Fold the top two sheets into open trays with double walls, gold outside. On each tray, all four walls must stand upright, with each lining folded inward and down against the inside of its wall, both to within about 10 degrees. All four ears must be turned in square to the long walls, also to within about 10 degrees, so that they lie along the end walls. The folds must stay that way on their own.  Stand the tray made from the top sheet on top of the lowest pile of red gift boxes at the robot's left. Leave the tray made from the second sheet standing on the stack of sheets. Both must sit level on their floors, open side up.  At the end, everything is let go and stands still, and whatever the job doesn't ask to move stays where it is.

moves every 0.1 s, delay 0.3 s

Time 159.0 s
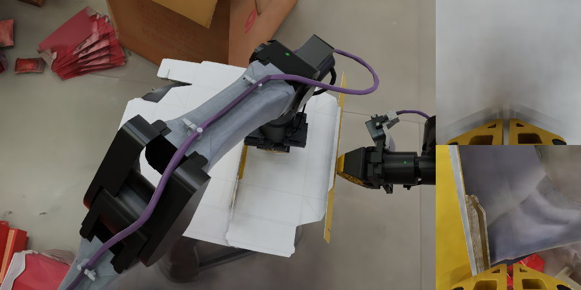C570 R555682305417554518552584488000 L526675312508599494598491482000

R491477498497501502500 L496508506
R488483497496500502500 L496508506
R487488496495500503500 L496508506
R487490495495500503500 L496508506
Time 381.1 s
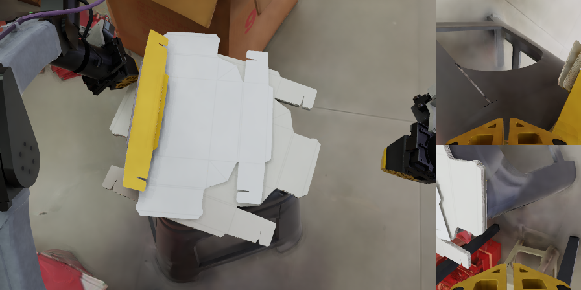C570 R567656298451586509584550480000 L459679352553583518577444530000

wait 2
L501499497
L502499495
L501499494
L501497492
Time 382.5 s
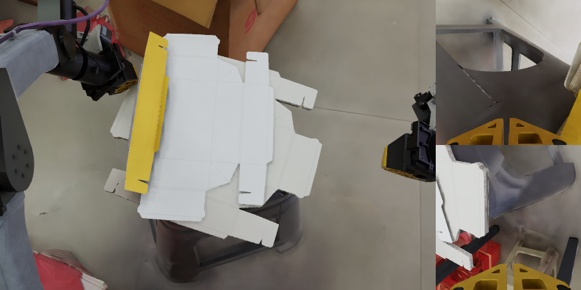C570 R568656298451587510584550481000 L458681350554581522576442530000

L508495481496502501500
L508495481497502501500
L508495482497502501500
L508495482496502501500
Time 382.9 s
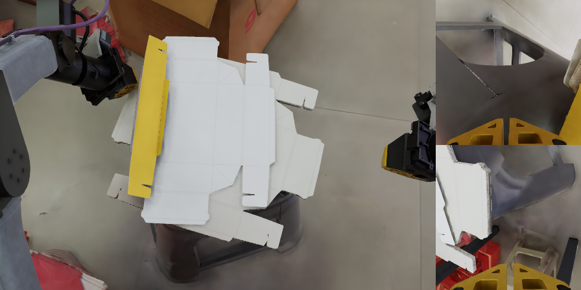C570 R568656299451587510584550481000 L458680347554581522576442530000

L509495484496502501500
L509495485496502501500
L508495485496502501500
L508495487496502501500
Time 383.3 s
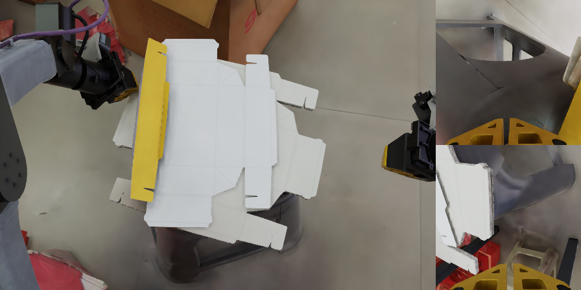C570 R568656299451587510584550481000 L458680346554581522576442530000

L508496487496502501500
L508496487496502501500
L508496487496502501500
L508496489496502501500
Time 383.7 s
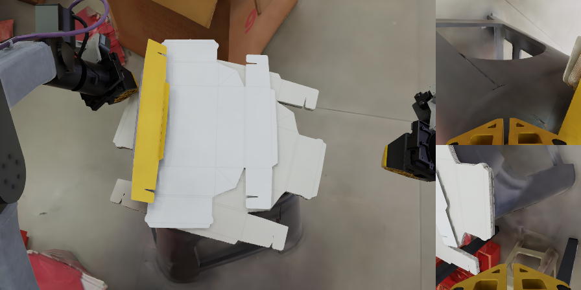C570 R568656299451587510584550481000 L458680345554581523576442530000

L507496491497502501500
L506496494498502500500
L505496495
L505496496
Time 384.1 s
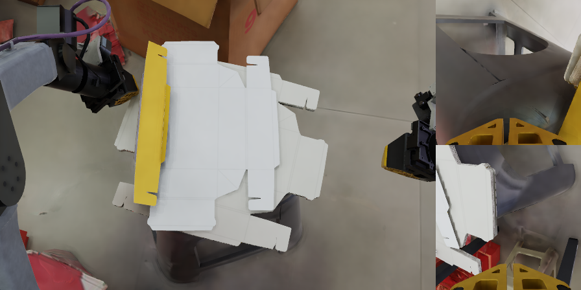C570 R568656299451587510584550481000 L459680343552583521576444531000

L504496497
L504496498
L503496500
L502496501
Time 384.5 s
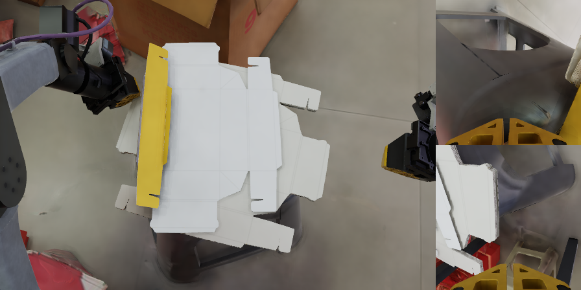C570 R568656299451587510584550481000 L460680342552583519577445532000

L502496502
L501496503
L501496503
L501496503
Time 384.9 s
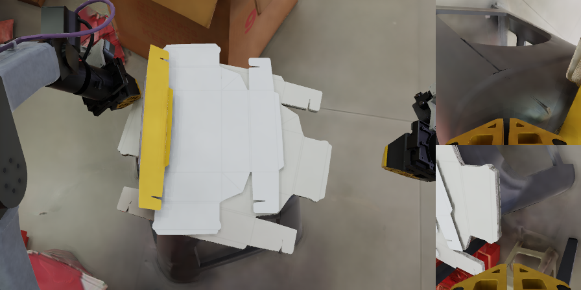C570 R568656299451587510585550481000 L460680341552583518577445532000

L496497507
L491497510
L487494513
L483491516
L478483517
L474477516503498502500
L474474505501500509514
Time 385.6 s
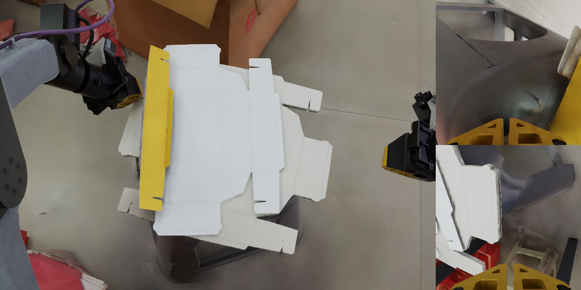C570 R568656299451587510585550481000 L461677341555582515576443530000

L476472496500503515510
L479469489499506520515
L478466488500507524507
L482468487501509525514
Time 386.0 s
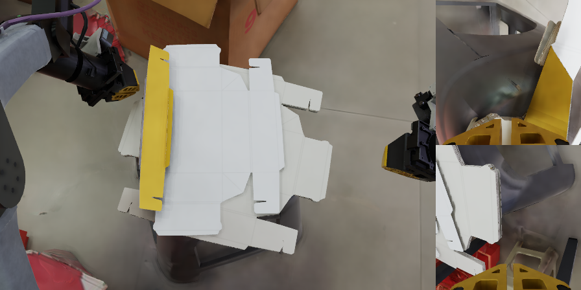C570 R568656299451587510585550481000 L460670339555583510577445531011

L483471485500509527510
L486476484500509527515
L488479485501509528510
L493486488502509527515
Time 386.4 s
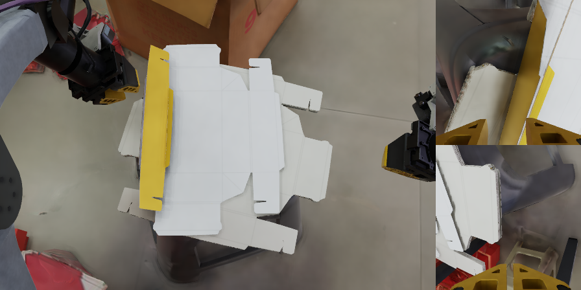C570 R568656299451587510585550481000 L461660331542591502588458523026

L494492494503507525510
L493498499504505523505
L485501505504501518500
L483501508505499516510
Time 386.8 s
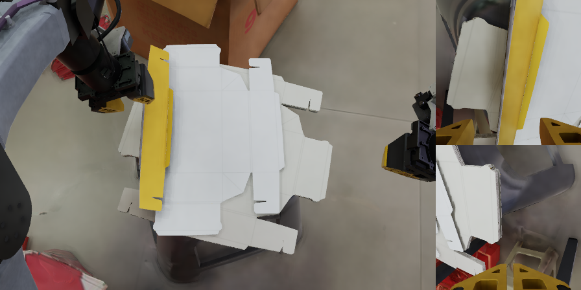C570 R568656299451587510585550481000 L467654323525597495596476510046

L484501510505498515510
L485501510506498515505
L489501509506499514500
L488501510506498513500
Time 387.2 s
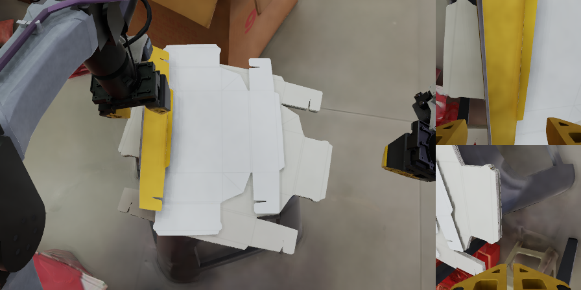C570 R568656299451587510585550481000 L469654320515599493599485503055

L486501510505497513500
L486501510505497513500
L485501511505496512500
L484501514506495511500
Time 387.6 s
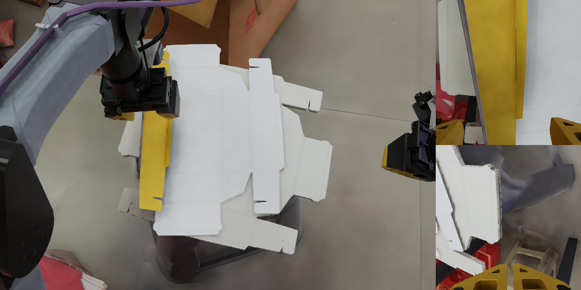C570 R568656299451587510585550481000 L473655319510599492599490498055

L481501515506494509500
L480500516506494509500
L481501516506494508500
L481500516506494508500
